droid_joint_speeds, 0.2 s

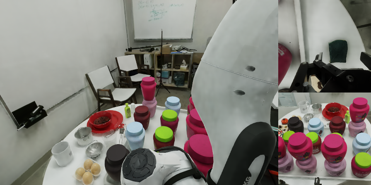R joints 34 60 -2 -102 6 162 30, 507 314 49, -1 1 -100, 2 100 1, 83. Camera 444 474 638, 29 -84 -46, -95 -30 -6

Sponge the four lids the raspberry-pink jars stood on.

[0.01, 0.00, -0.01, 0.00, 0.02, 0.00, -0.01, 0.00]
